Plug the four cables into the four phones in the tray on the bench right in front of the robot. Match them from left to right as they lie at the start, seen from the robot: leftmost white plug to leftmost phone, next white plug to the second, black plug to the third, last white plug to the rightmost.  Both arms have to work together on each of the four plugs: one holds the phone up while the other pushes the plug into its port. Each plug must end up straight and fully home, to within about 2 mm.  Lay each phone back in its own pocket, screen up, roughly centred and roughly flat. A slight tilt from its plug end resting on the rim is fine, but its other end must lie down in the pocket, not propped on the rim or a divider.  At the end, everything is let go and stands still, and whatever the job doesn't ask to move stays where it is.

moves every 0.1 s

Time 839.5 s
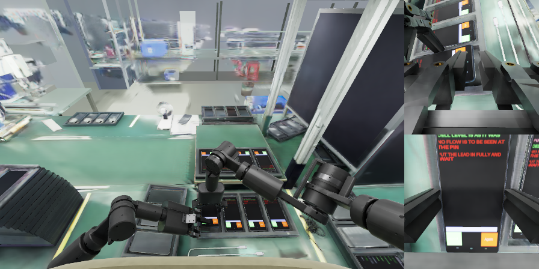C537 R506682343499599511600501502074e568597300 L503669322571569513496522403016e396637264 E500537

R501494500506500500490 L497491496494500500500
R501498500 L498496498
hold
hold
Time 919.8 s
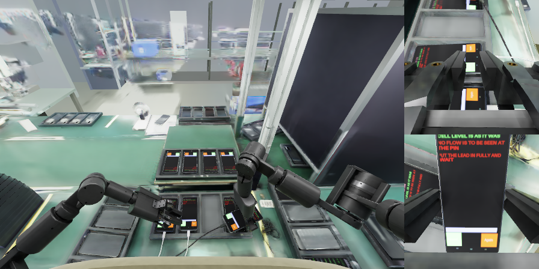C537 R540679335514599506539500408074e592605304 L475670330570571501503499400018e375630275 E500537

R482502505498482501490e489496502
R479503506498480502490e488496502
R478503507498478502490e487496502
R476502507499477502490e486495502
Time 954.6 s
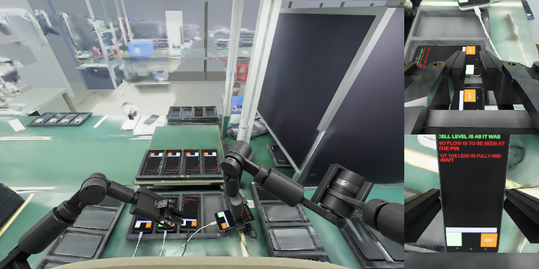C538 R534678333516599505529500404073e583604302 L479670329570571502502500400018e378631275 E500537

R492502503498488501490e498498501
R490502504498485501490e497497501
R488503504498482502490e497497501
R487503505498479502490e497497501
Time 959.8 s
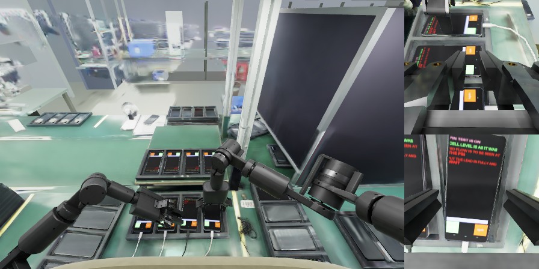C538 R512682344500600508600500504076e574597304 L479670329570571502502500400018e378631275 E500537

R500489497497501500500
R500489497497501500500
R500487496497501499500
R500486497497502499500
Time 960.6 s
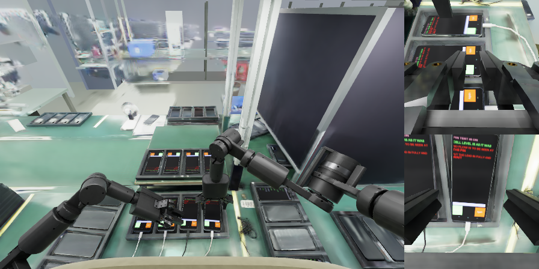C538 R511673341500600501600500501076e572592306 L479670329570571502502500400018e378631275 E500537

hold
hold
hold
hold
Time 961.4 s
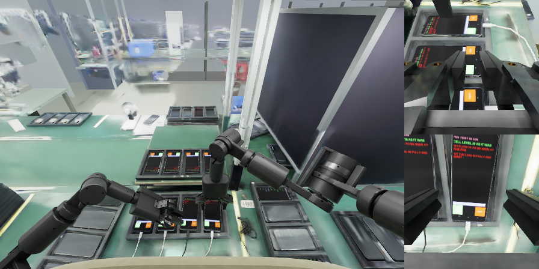C538 R511673341500600501600500501076e572592306 L479670329570571502502500400018e378631275 E500537

hold
hold
hold
hold
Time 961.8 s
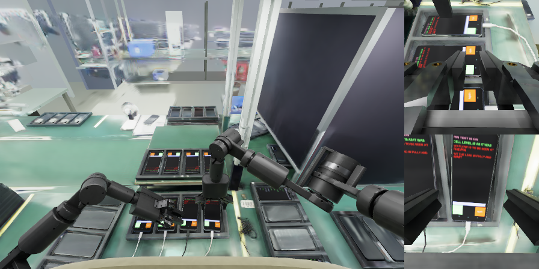C538 R511673341500600501600500501076e572592306 L479670329570571502502500400018e378631275 E500537

done
